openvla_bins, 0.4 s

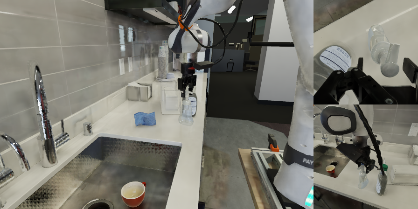R 159 -51 1030, 1 95 31, -66 24 -71, 65. Camera 427, 0 -95 -30

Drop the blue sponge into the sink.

97 99 123 128 91 116 188
